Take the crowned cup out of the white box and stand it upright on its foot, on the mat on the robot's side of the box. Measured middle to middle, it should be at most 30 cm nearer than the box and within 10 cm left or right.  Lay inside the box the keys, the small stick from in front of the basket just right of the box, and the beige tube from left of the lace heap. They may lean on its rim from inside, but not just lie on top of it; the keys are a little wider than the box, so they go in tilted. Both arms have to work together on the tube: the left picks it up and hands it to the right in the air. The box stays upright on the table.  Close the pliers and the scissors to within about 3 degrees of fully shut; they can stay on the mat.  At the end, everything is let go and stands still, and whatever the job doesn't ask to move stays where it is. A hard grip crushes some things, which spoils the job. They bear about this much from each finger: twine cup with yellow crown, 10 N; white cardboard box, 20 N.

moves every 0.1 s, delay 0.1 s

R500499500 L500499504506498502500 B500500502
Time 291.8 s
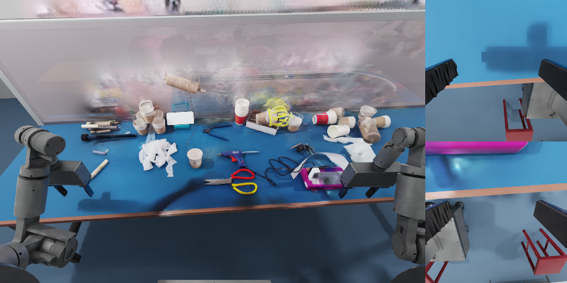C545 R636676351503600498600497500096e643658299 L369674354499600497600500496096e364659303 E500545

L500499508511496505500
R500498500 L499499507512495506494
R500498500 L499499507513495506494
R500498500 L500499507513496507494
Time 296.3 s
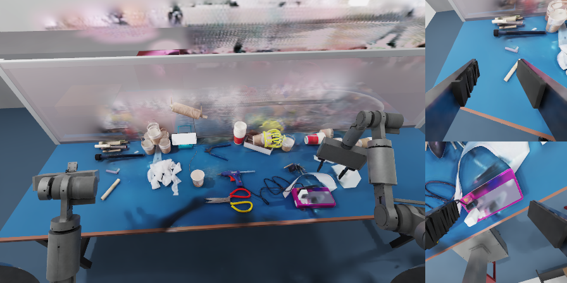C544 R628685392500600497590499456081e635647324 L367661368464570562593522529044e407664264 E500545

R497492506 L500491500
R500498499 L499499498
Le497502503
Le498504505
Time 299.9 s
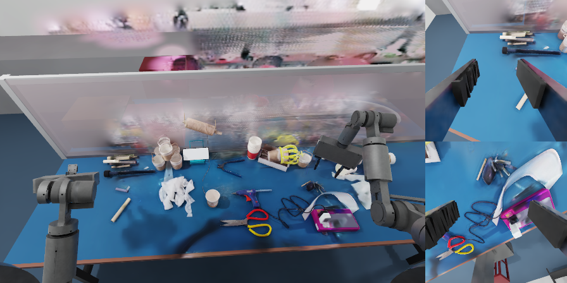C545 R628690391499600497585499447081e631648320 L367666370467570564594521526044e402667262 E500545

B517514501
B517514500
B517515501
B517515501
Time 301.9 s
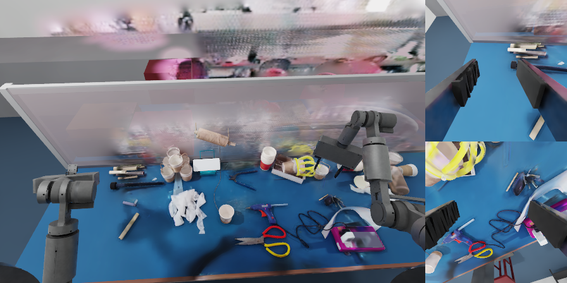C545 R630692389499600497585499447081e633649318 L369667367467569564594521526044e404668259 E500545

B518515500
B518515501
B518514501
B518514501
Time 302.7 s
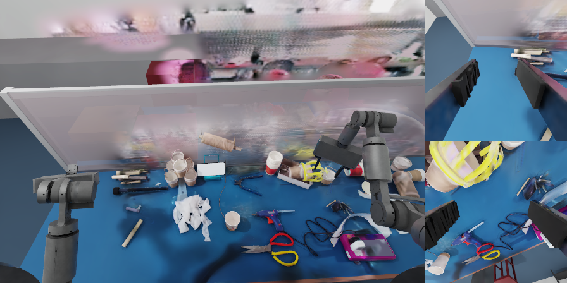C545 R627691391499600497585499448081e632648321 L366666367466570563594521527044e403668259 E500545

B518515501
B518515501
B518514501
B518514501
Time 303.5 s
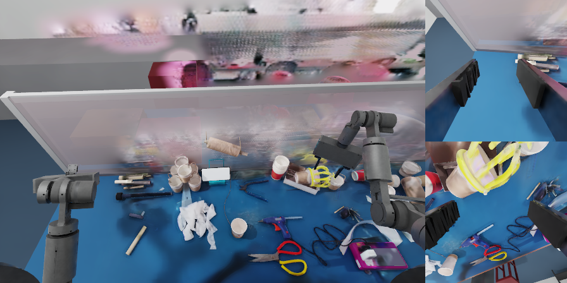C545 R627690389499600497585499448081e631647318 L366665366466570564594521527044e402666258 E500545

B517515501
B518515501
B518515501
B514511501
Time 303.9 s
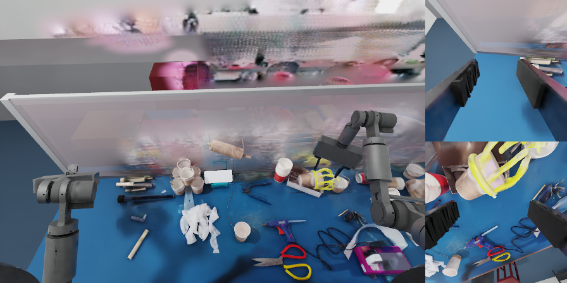C545 R629691390499600497585499447081e633648319 L368666370467569564594521525044e403668262 E500545

B510508500
B506505500
hold
hold
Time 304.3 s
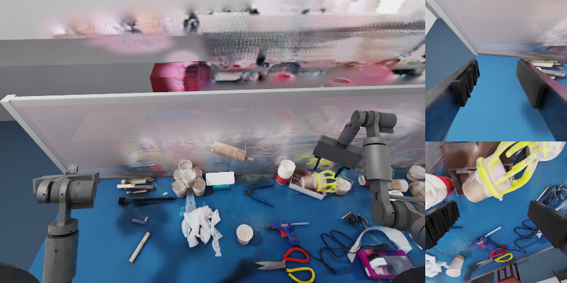C545 R633693392499600497585499447081e637650321 L372668370467569564594521526044e408669262 E500545

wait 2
R499485502500505500500
R497471504500510501500
R496457507500514501500
R496449508500517501500
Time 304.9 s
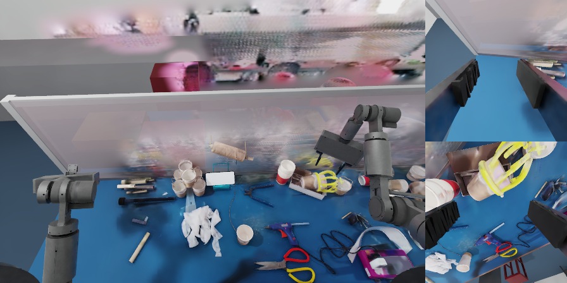C545 R633684392498600496579499438081e635647324 L372668370467570564594521526044e408669262 E500545

R496456508501514501500
R497466506500511501500
R498482503500506500500
R499495502
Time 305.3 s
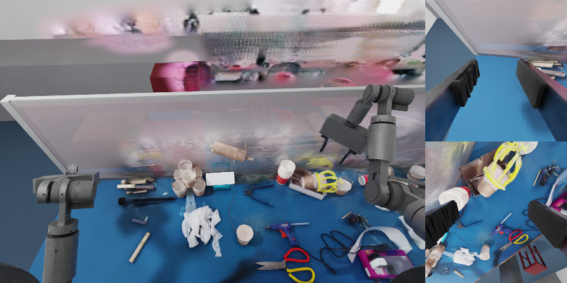C545 R632669394497600496566499425081e633640332 L372668370467570564594521526044e408669262 E500545

hold
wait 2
R500502500500501500500e501501499
R500510502500505500500e502503496
R500521504500510500500e503507493
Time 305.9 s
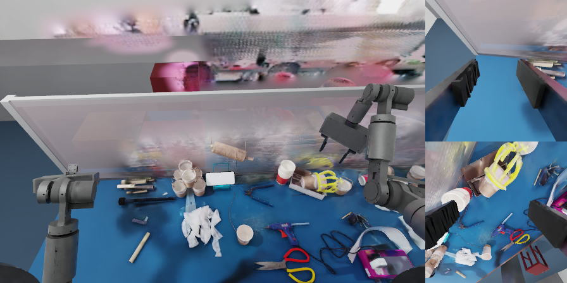C545 R631669395497600497564500423081e633640332 L372668370467570564594521526044e408669262 E500545

R500531505500513500500e505510490
R500538505500516500500e506512488
R500543504500519500500e507513486
R500546502499521501500e508513485
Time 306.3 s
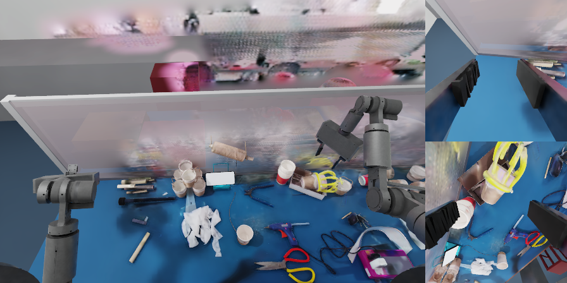C545 R631680398496600498548500413081e634643328 L372668370467569564594521526044e408669262 E500545

R500546499499522502500e508513484
R499544497499521502500e507513484
R499541496499519501500e507511485
R500535496499517501500e506509487
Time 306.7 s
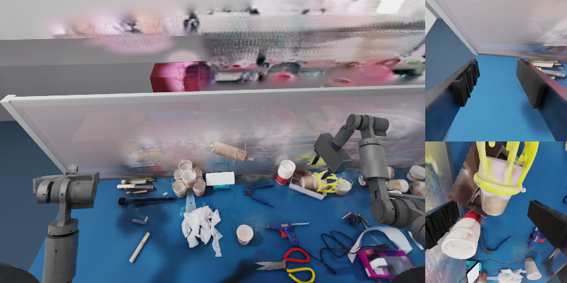C545 R631702398493600500514501401081e637649321 L372668370467569564594521526044e408669262 E500545

R501526496499513501500e505507490
R501515497500507501500e503504494
R500505498e501501497
hold
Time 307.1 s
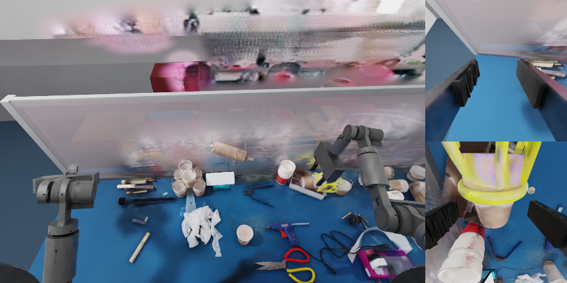C545 R631712397492600500498500400081e639652318 L372668370467569564594521526044e408669262 E500545

hold
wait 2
R500505501
R499510501499500499500
R498511500
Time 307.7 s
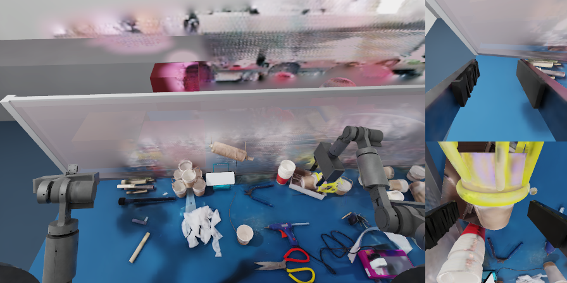C545 R631713397492600501498500400081e639652317 L372668370467569564594521526044e408669262 E500545

R498509500
R498508500
R499507500500500499500
R499507500
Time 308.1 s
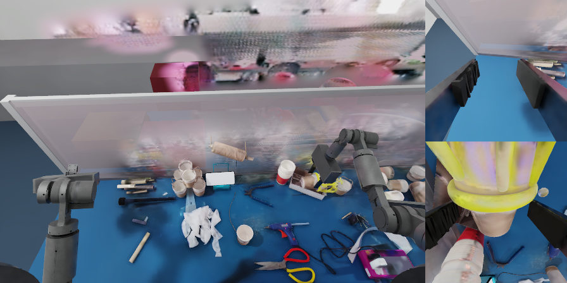C545 R630717397493600500498500400081e638652317 L372668370467569564594521526044e408669262 E500545

R499505500
R499504500500500500495
R499504500500500500495
R500504500500500500495
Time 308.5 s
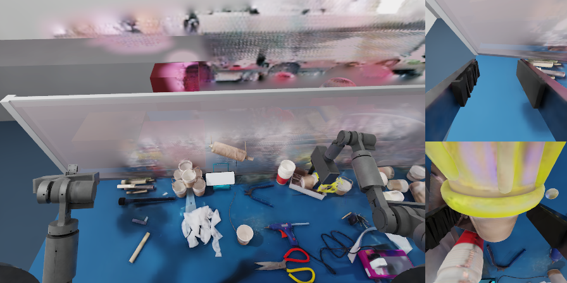C545 R630720397493600500498500400077e638653317 L372668370467569564594521526044e408669262 E500545

R500504500
R500504500
R499504500
R499503500
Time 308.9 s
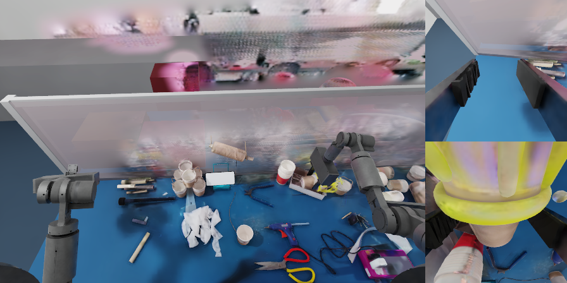C545 R630722397493600500498500400074e638653317 L372668370467569564594521526044e408669262 E500545

R500502500
R500502500
R500502499
R500502499
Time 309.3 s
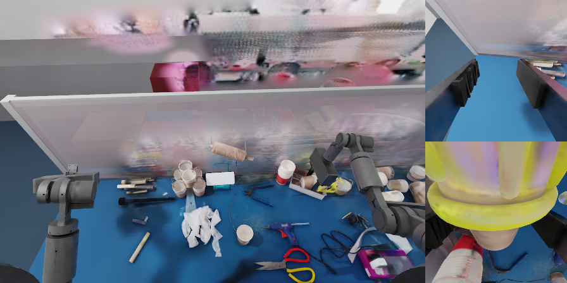C545 R629723397493600500498500400074e637653317 L372668370467569564594521526044e408669262 E500545

R500502500
R499502500
R499502500
R500502500
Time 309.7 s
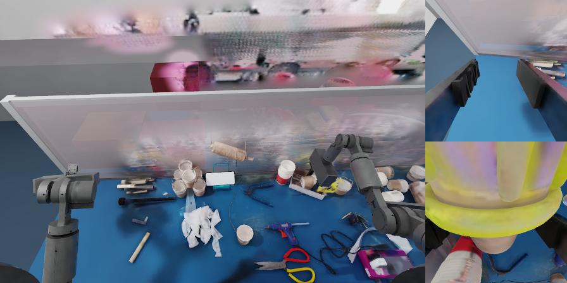C545 R629724397493600500498500400074e637653317 L372668370467569564594521526044e408669262 E500545

R500502500
R500502500
R500502500
hold
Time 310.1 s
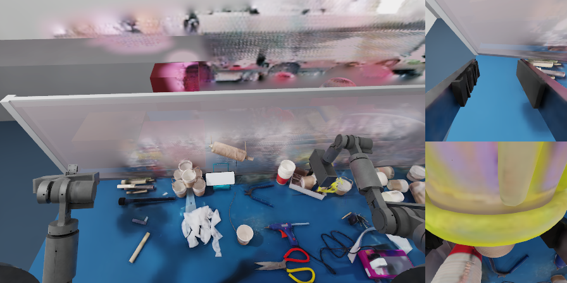C545 R629725397493600500497500400074e637653317 L372668370467569564594521526044e408669262 E500545

R500501500500500499495
R500500500500500499495
R499499500500500500493
R500499500500500500493
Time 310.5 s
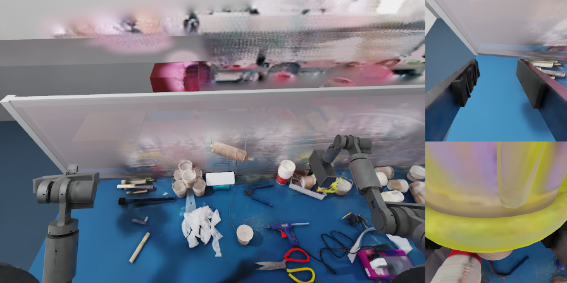C545 R629725397494600500498500400068e637653317 L372668370467569564594521526044e408669262 E500545

R500500500500500500495
R500500500500500500495
hold
R500499500500500500507
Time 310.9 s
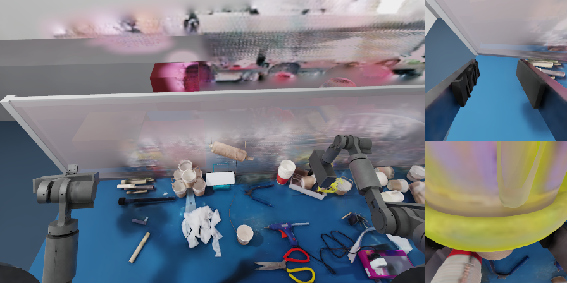C545 R629725397494600500498500400066e637653317 L372668370467569564594521526044e408669262 E500545

hold
hold
hold
R500485500
R499470500500499500500
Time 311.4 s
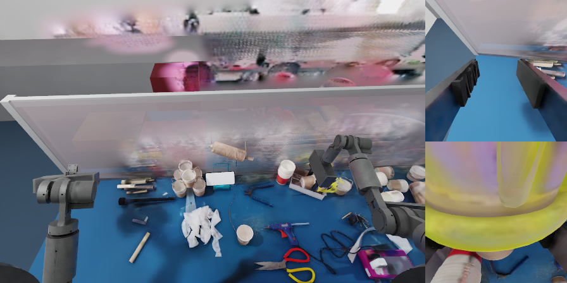C545 R629724397494600500498499400066e637653316 L372668370467569564594521526044e408669262 E500545

R498472498504495494500
R498479496507492487500
R496488493507491485500
R495493493507491486500
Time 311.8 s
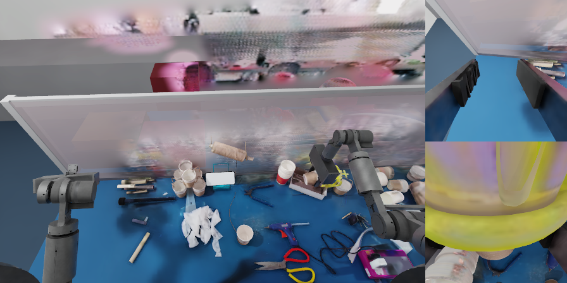C545 R629714396506600506506506400066e636656313 L372668370467569564594521526044e408669262 E500545

R495494492507491486500
R496494492507491485500
R496494492507491485500
R495494493507491486500
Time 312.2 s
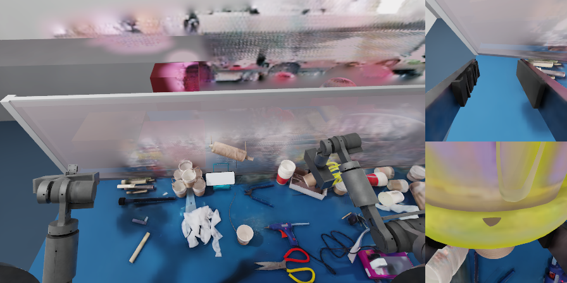C545 R627711393527595519522513403066e635661306 L372668370467569564594521526044e408669262 E500545

R495494493507491486500
R495493492507491485500
R495493492507491485500
R495494493507491486500
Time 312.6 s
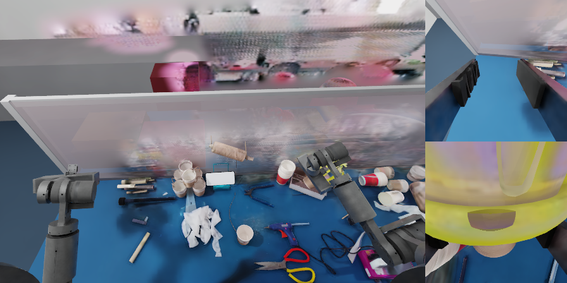C545 R625708390543584533538517409065e635664299 L372668370467569564594521526044e408669262 E500545

R495494493507491486500
R495493492507491485500
R495493492507491485500
R495494493507491486500
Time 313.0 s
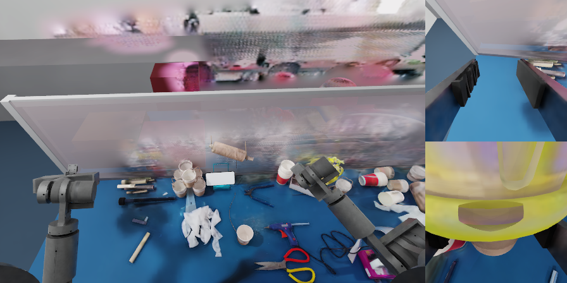C545 R623705387555568548553516417065e636667293 L372668370467569564594521526044e408669262 E500545

R495494493507491486500
R495493492507491485500
R495493492507491485500
R495493493507491486500
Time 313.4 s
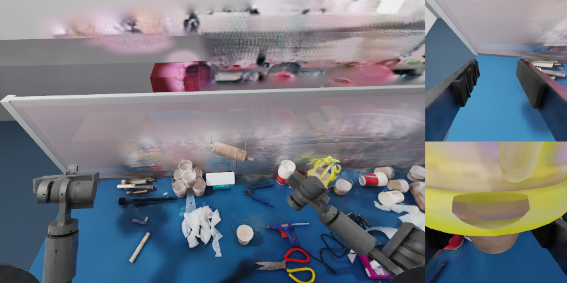C545 R621702384561549563567511427065e639669288 L372668370467569564594521526044e408669262 E500545

R495494493507491486500
R495494492507491485500
R496495493506493488500
R497496495505494491500
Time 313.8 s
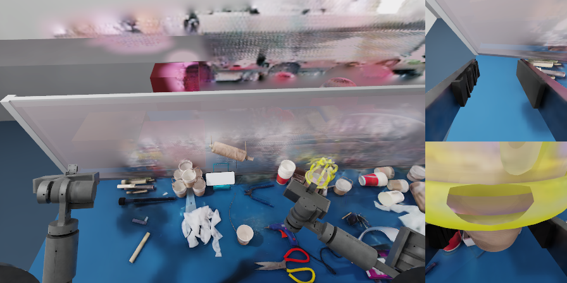C545 R619699381560531574577503436064e642670284 L372668370467569564594521526044e408669262 E500545

R498497498502497495500
R500499499
hold
hold
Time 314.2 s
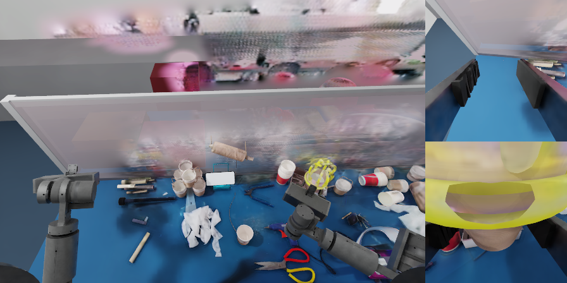C545 R618698380559523578580500440064e643670281 L372668370467569564594521526044e408669262 E500545

hold
R500501499501500500500e498501495
R500505496503500502500e493505480
R503511490505501504500e486508462
R510519482505501504500e482508446
R518527473503501502500e480505436
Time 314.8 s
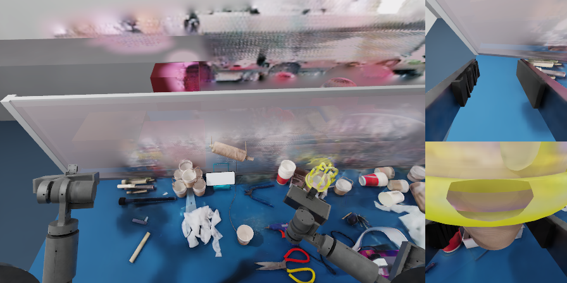C545 R619701378558520579580506440064e639672270 L372668370467569564594521526044e408669262 E500545

R527536464e479500431
R532542456496501498500e480495432
R532543452493501497500e483491440
R527537457494500497500e487490454
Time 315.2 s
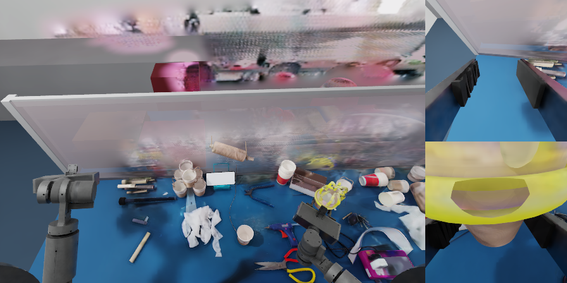C545 R630716363559520579580505440064e631672244 L372668370467569564594521526044e408669262 E500545

R517524471496500498500e493493472
R507509488e497497489
R501501498
hold
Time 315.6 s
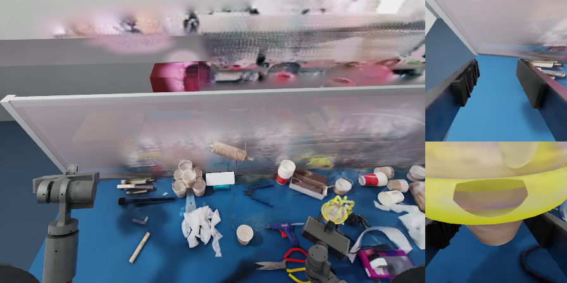C545 R636724353559522578580500439064e628670233 L372668370467569564594521526044e408669262 E500545

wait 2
R499505499499500501500
R498512499498500503500
R498514499498500503500
R498511499499500503500
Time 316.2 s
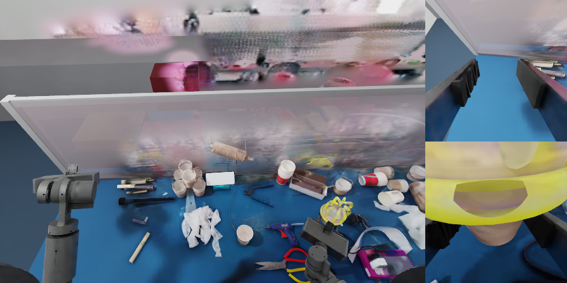C545 R636727353558525577580501439064e627670234 L372668370467569564594521526044e408669262 E500545

R498511500
R499513500
R500513500
R500508500499500501500
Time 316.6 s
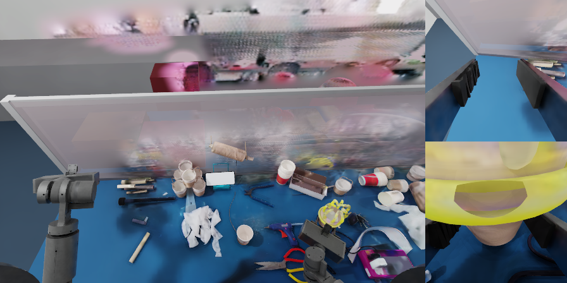C545 R635732353558527577580502439064e626671235 L372668370467569564594521526044e408669262 E500545

R500502500499500501532
R500500500500500500532
R500500500500500499510
hold
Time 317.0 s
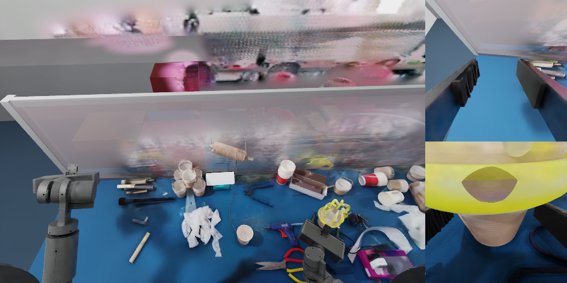C545 R635734353558528577580502439095e626671236 L372668370467569564594521526044e408669262 E500545

hold
hold
R493492490
R486484481
R479477472
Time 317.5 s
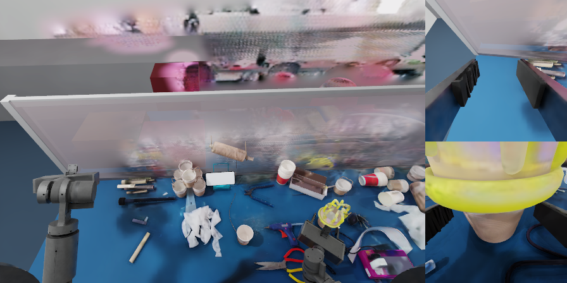C545 R633732350558527577579502439095e626670233 L372668370467569564594521526044e408669262 E500545

R475472466
R480463473500500501495
R488455483500500501495
R495450492500500500493
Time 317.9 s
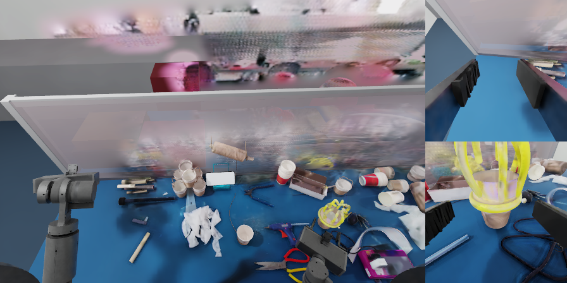C545 R624717339558528577580502439092e623665220 L372668370467570564594521526044e408669262 E500545

R499447498500500500493
R500447499500500500493
R500449499500500500493
R500459500500500500493
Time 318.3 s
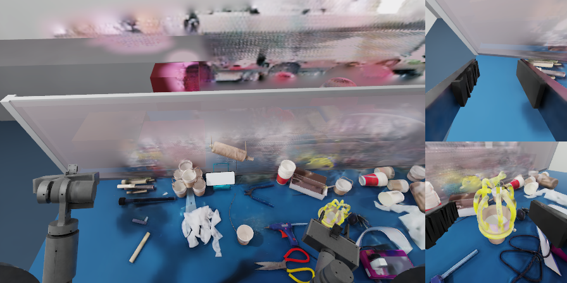C545 R624695338558528577580502440082e621661212 L372668370467570564594521526044e408669262 E500545

R501469500500500500493
R501484499500500500493
R500496499500500500493
R500500500500500500493
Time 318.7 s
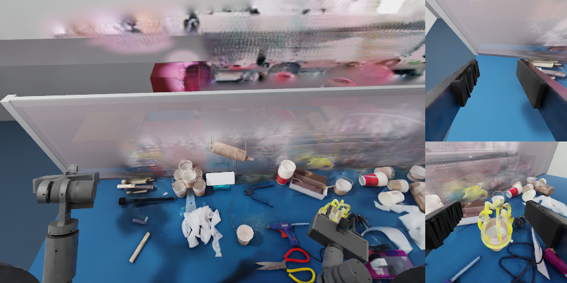C545 R624684338557528577580502440073e620660209 L372668370467570564594521526044e408669262 E500545

R500500500500500500493
R500500500500500500493
R500500500500500500493
R500499500500500500493
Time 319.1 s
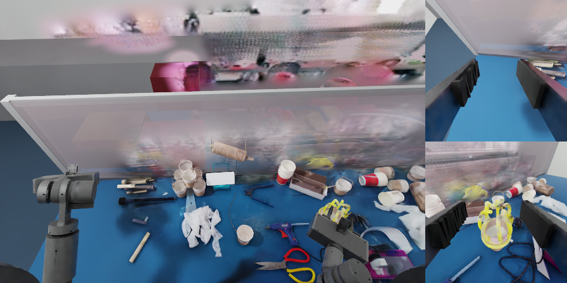C545 R624684338557528577580502440062e620660209 L372668370467570564594521526044e408669262 E500545

R500499500500500500493
R500500500500500500493
R500500500500500500493
R500499500500500500493
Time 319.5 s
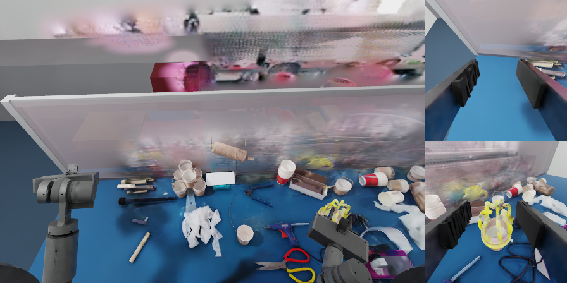C545 R624684338557528577580502440052e620660209 L372668370467570564594521526044e408669262 E500545

R500499500500500500493
R500500500500500500493
R500500500500500500493
R500499500500500500493
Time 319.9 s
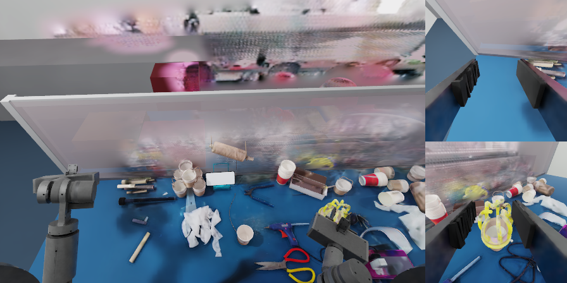C545 R624684338557528577580502440040e620660209 L372668370467570564594521526044e408669262 E500545

R500499500500500500493
R500500500500500500493
R500500500500500500493
R500500500500500500493
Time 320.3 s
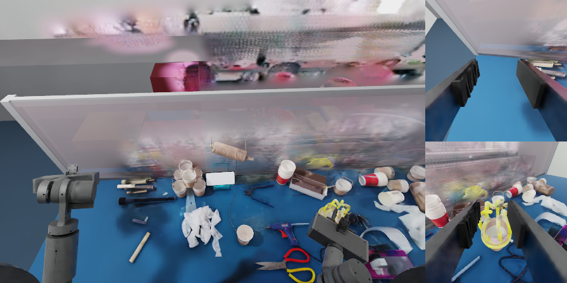C545 R624684338557528577580502440031e620660209 L372668370467570564594521526044e408669262 E500545

R500499500500500500493
R500499500500500500493
R500500500500500500493
R500500500500500500493
